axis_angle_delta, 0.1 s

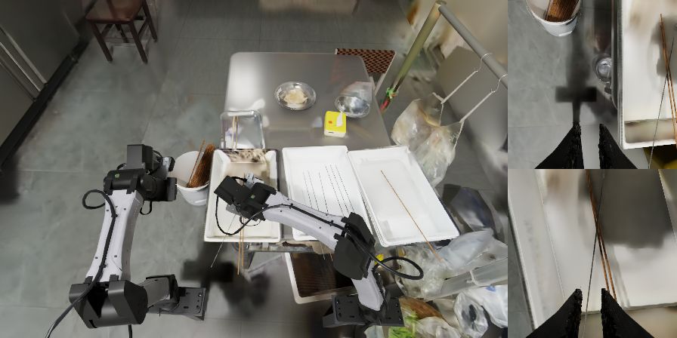R 282 100 134, 44 17 -88, -21 -94 -28, 18. L 281 315 215, 40 -14 -90, -2 -99 15, 18. Camera -105 41 951, 55 3 -84, 5 -100 0

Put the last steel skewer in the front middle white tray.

right position: -0.6 1.5 -1.6; rotation: -0.35 0.12 -0.93 4.7; gripper: 1.9
left position: 0.0 0.0 0.0; gripper: 1.7
